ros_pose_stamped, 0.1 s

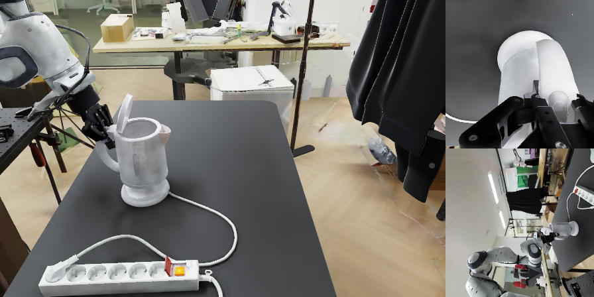R 455 29 163, 36 -1 -93, 1 100 0, 22. Camera 742 -710 624, 1 84 -55, 100 -2 0
pose: {position: {x: 0.4554, y: 0.0287, z: 0.1630}, orientation: {x: 0.005, y: 0.983, z: -0.003, w: 0.183}}
gripper: {position: 0.0217}

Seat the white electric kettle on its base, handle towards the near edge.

pose: {position: {x: 0.4551, y: 0.0217, z: 0.1633}, orientation: {x: 0.003, y: 0.982, z: 0.000, w: 0.187}}
gripper: {position: 0.0000}
